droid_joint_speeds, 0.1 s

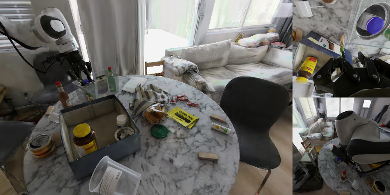R joints 33 21 -14 -106 -17 123 110, 603 144 178, 5 -32 -95, 99 15 0, 46. Camera 230 -506 551, 67 47 -57, 57 -82 0

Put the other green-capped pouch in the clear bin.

[0.03, -0.03, -0.02, -0.05, -0.01, -0.03, 0.18, 0.48]
